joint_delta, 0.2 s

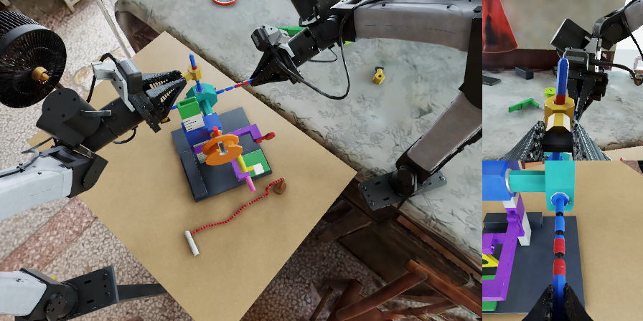R joints 22 96 64 -29 -56 -54, 295 -131 163, -4 87 -49, 100 3 -2, 8. L joints -43 93 43 54 29 -5, 279 28 255, 30 -95 7, -95 -30 5, 21. Camera -83 15 709, 36 -10 -93, -32 -95 -2

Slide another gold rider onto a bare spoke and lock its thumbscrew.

R500500500499500500497 L499499498494505502488
